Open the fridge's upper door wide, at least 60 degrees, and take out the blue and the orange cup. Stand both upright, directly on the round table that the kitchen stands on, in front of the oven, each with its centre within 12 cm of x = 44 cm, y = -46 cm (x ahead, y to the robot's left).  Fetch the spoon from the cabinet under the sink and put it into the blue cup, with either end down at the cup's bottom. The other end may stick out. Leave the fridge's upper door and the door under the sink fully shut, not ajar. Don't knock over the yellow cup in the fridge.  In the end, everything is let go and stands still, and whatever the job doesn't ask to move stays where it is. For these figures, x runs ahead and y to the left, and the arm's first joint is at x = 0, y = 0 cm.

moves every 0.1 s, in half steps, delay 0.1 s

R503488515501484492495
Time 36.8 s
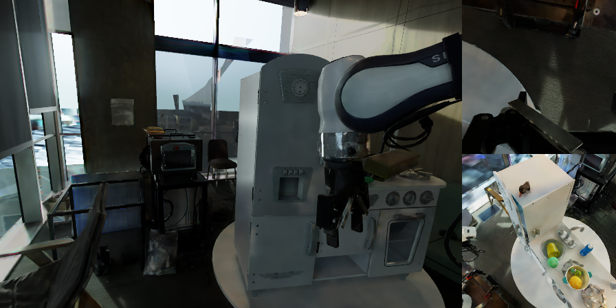C513 R560571356511599490419503442089e626483270

R507476530502470486495
R506464543503456480491
R505454548503450476495
R503452549501448474491
R503452552500446473495
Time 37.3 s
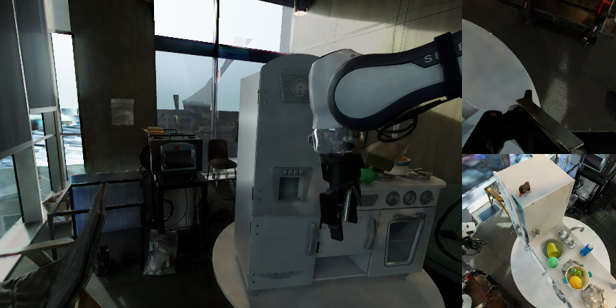C513 R562567361520598496432511427079e624482273

R503452552500446473492
R504452551500446473500
R504452551500448473492
R506450550500448473495
R506450550502448472492
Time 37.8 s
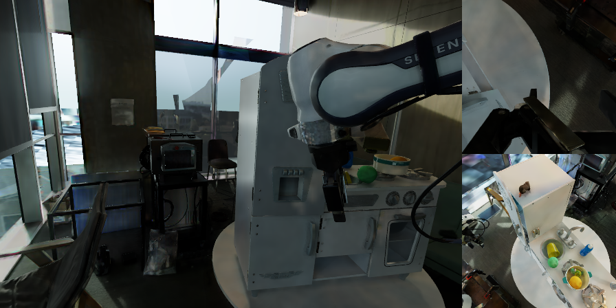C513 R563560370534594508462522410067e620481278

R504450551502446472500
R506450550502446472494
R506450550502448472500
R506448550500448473495
R506448553500448473500
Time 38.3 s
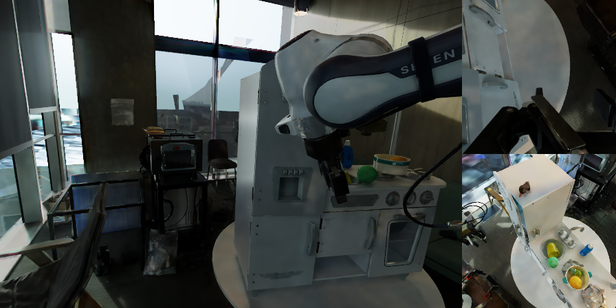C513 R565552379544587524497527404058e619481280

R504448554503448473500
R502450555503446473500
R502452555503446476500
R504452554503444476500
R507450554504444478495
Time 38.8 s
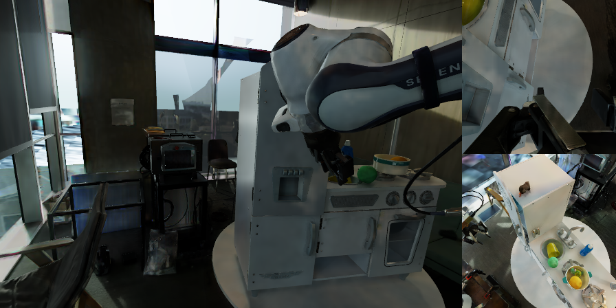C513 R566545389548578539532526409055e620481280

R510450552504444478495
R514452547504444478500
R517456544505444477500
R516456543505444477500
R516458540505444477500
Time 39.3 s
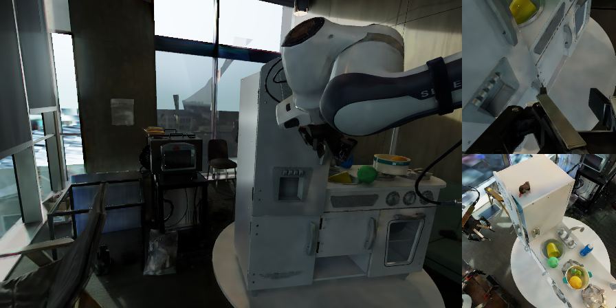C513 R567536400544570556563520425050e622481278

R515458538504444478500
R515458538504444478500
R515458538504444478500
R513458540505444477500
R512458538505444477500
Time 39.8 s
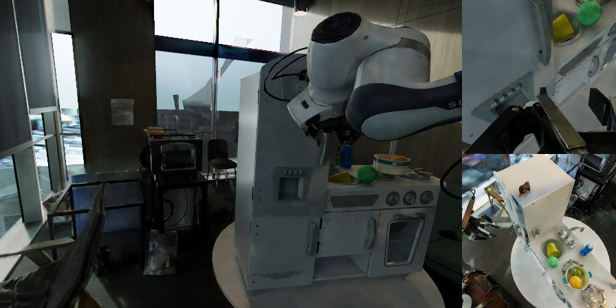C513 R569529409533563570586510451050e628482275

R512458538505444477500
R509470523503460483500
R506482508501474492500
R499492496502486496500
R495496493502490499500
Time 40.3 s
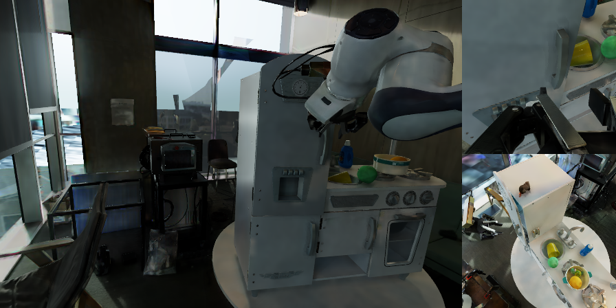C513 R571523416522559578596501473050e632483273

R497496492502492499500
R500496493502494499500
R503496493
R504498495
R502498499
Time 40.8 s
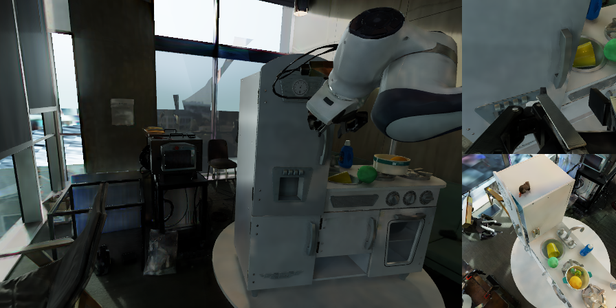C513 R570523415520558579597500476050e634484272

hold
hold
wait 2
R509514526
R519528550
R526540570
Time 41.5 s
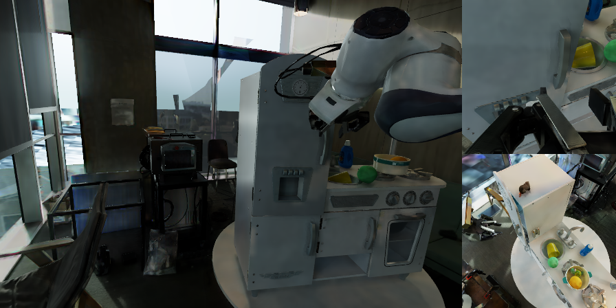C513 R571523416519558579597500477050e634484272

R528548583
R524548581
R516542577
R509530567
R503522559
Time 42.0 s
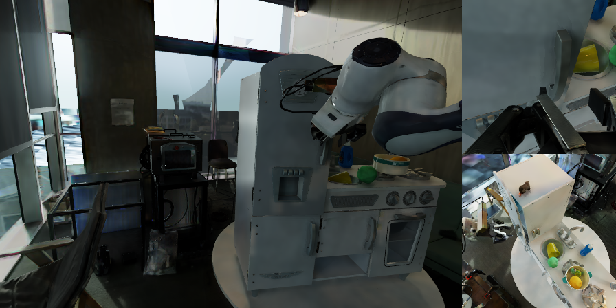C513 R577532427518559579598499479050e631482278

R499512547502504503500
R499506540502504503500
R499500530502506503500
R500496524502506503500
R500494520502506503500
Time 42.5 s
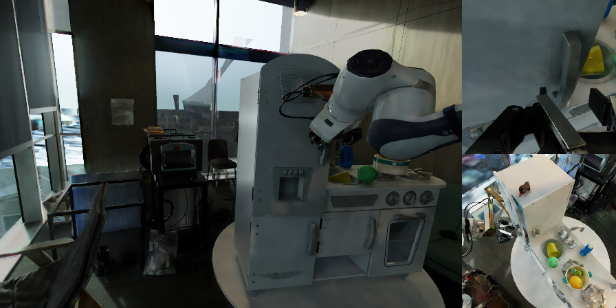C513 R577535431518559578598498479050e628481282

R498496518502506503500
R498496518502506503460
R498496518502506503460
R500498517502504503460
R499498513501504502463
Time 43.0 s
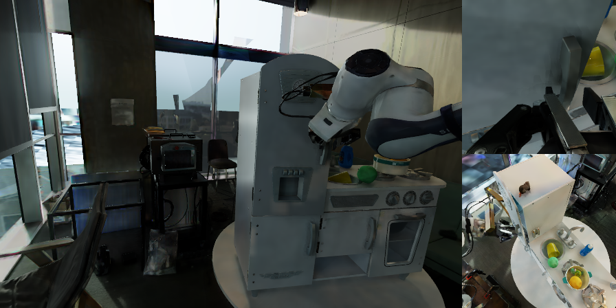C513 R577534433518559579597500478033e628481283

R497500507502502499472
R497498502502500499481
R499498498502500499486
R500498497500500500486
R500498497500500500486
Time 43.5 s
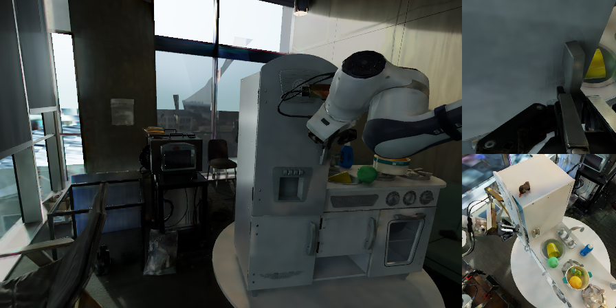C513 R577534434519559579597500477014e626481284

R500498497
R500498497
R500498497
R500498497
R497498475500508500490
R493498453500514500490
R488500425498522501490
R480500404497524502490
R476500401497522502490
R467500396495520503490
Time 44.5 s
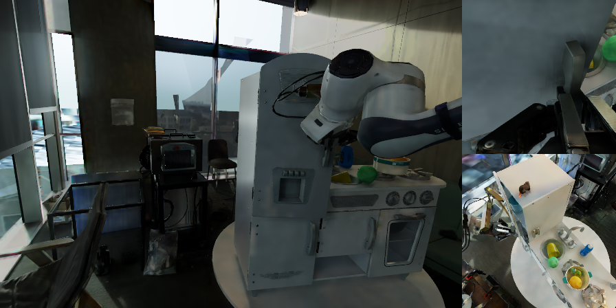C513 R577534427529558576594499465014e626481282

R458500393495520503490
R455500399496520505490
R446500401496520505490
R439500404495520506490
R439500411493520505490
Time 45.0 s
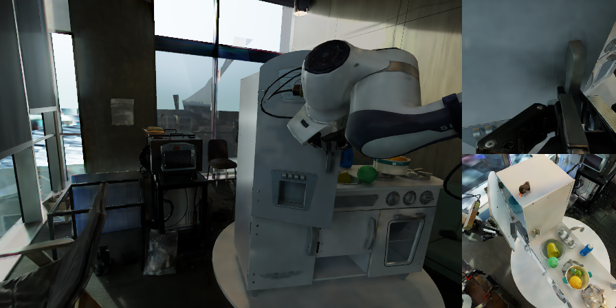C513 R571534411540558571587499451013e625482277

R432500418493520505490
R428498426493524505490
R432498436492524503490
R425498440492524503490
R417498442492526503490
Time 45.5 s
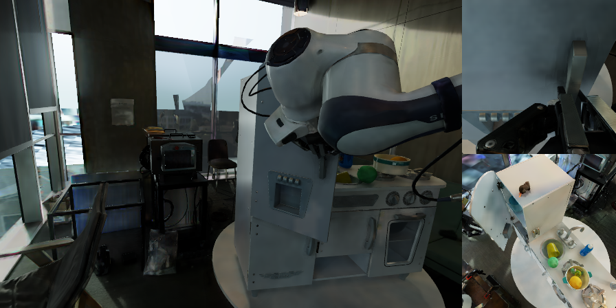C513 R560534397549559564579502439013e620481279

R417498446492524503490
R407498449490524503490
R400498453490524503490
R402498459490522503490
R395498467491524504490
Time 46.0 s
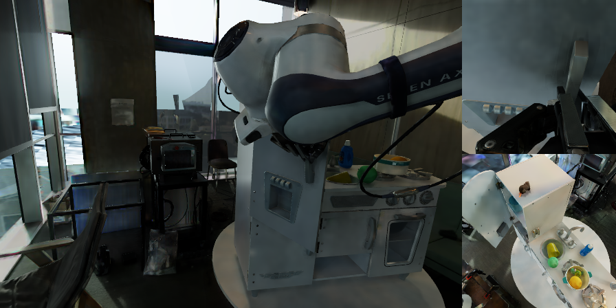C513 R548534387558560555568502426014e609481288

R390498473491524504490
R393498478491522504490
R387498487491524504490
R388498494491524504490
R391498499491522504490
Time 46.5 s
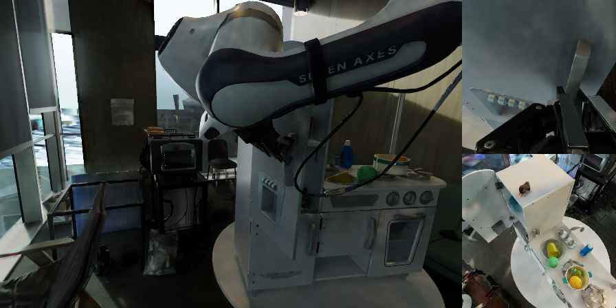C513 R532534382565562545555502417015e594485301

R415498504492516503490
R425498509494512502490
R433498513496510501490
R440498516496508501490
R446498517497506500490
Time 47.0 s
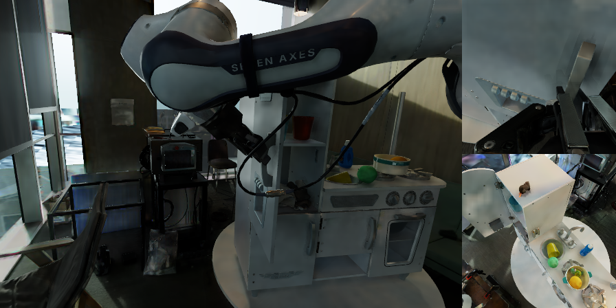C513 R520535381568564535545501411016e579493312

R451498518497506500490
R458498517
R463498517497502500490
R466498517499502498490
R467498516499502498490
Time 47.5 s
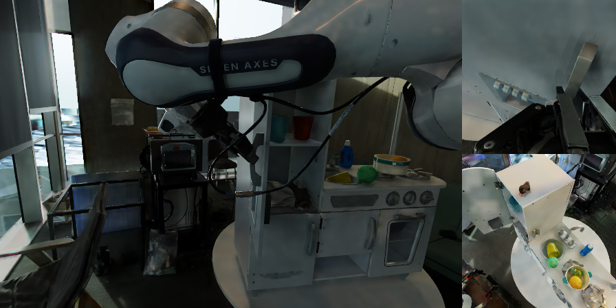C513 R514535381569565531540501408016e571500315

R470498517
R477498516
R483498514
R488498514
R492498513498494497490
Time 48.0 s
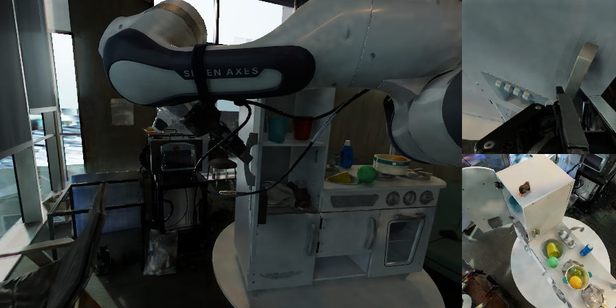C513 R511535382570566529537501407016e566505317

R492498513498494497490
R494498512498494497490
R497498512498496497490
R500498510
R503498510
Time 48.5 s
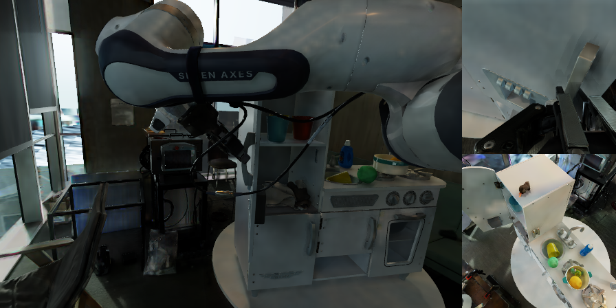C513 R510535382570566529538501407016e564506317

R503498510
R504498509
R504498509
R504498509
R505498511
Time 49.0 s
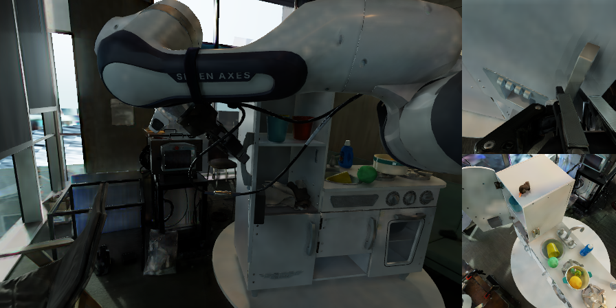C513 R509535382570566529538501408016e564507317

R505498511
R507498510
R507498510499496498522
R507498510499496498522
R507498510499496498522
R506500501499500498514
R503500490500500500505
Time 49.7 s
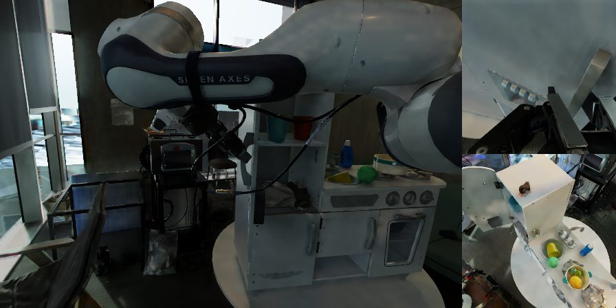C513 R510534385570565530539500408036e564507317

R500500486
R500500486
R500500486
R501498487
R502498489
R503496493
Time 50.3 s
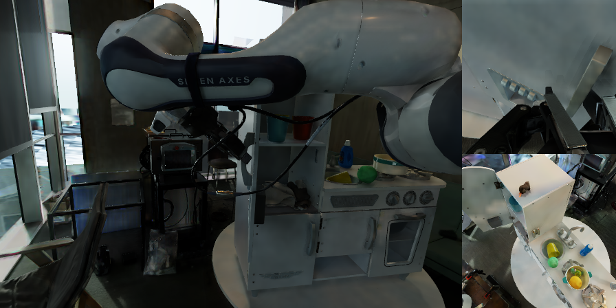C513 R510535384570565530540499408038e564507317

R504498495
R484492474503492500500
R465486454504484499500
R447478437508474497500
R457478447508478497500
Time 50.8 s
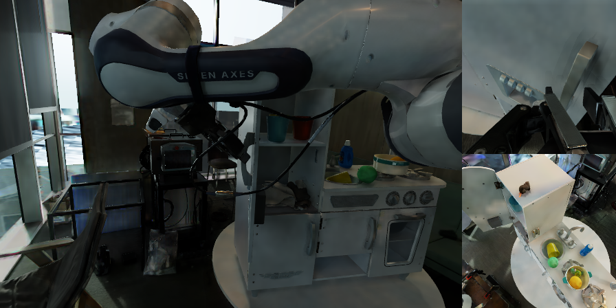C513 R507533380568565534544500410038e565505315

R479476444511474495500
R500478441511472495500
R515478438513468493500
R537474432514464492500
R556474430517460493500
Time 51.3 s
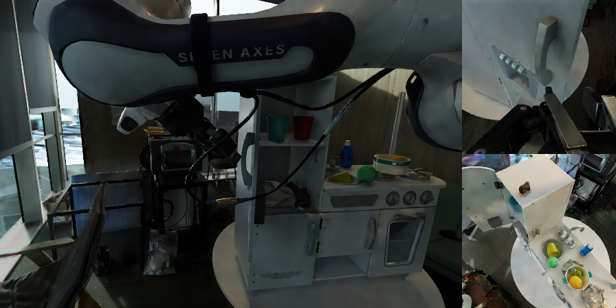C513 R502530367562562548559503419038e571498307

R561480444515464494500
R582482471513466493506
R596484497513466493506
R601486514510466493506
R606484528509466491507
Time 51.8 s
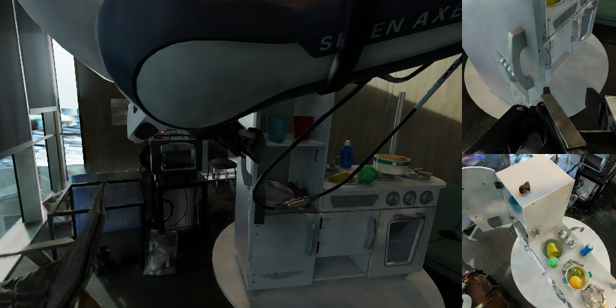C513 R511526358551555566575509435044e592485295

R606482535507466493506
R605480540505466494500
R583480534504472495500
R577476539505470494506
R570474546507468493506
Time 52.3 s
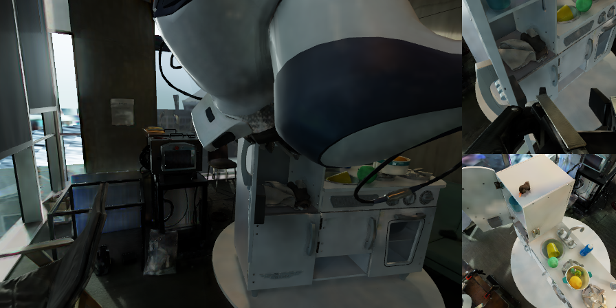C513 R529525363540551576585510448051e616481281

R571470558510464493505
R556470548510470493500
R550468556511468492507
R541466564513464491507
R539464575513460491506
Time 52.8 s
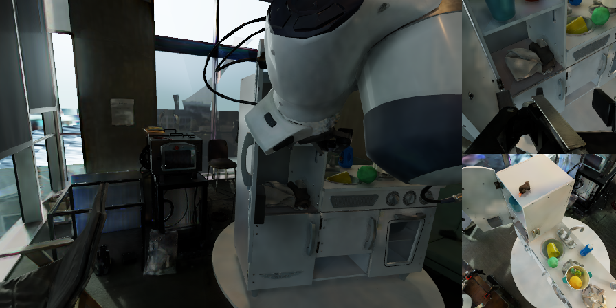C513 R541525372528547583592510463061e633484272

R533466587515458490506
R526464592515458490507
R519464595515458490507
R507464596513460488508
R498464600515462487506
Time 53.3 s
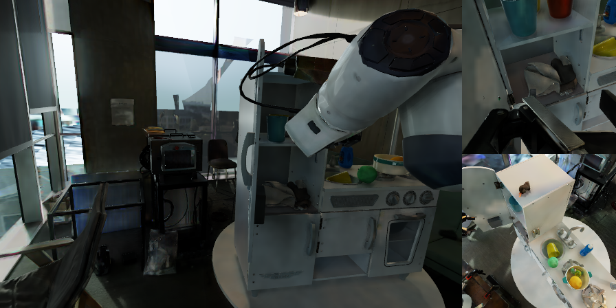C513 R548524388508541591598511486071e644488268

R491464605515464487500
R489466584513472488500
R485468589513472488506
R479468598513472488506
R479468611515470487505
